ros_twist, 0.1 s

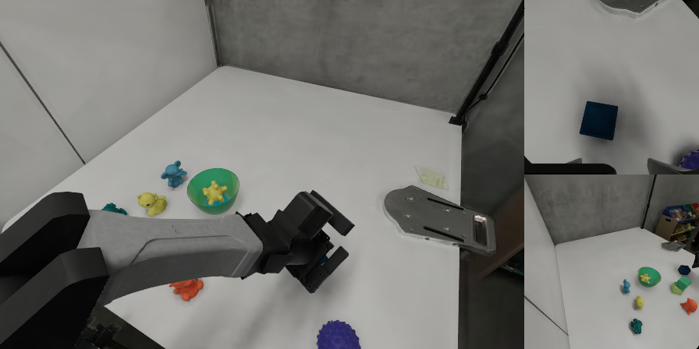R 491 -250 113, 55 -27 -79, -45 -89 -1, 74. Camera 224 -302 668, 61 33 -72, 45 -89 -3

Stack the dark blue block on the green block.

twist: {linear: {x: 0.015, y: 0.076, z: -0.051}, angular: {x: 0.11, y: 0.21, z: -0.27}}
gripper: {position: 0.074}
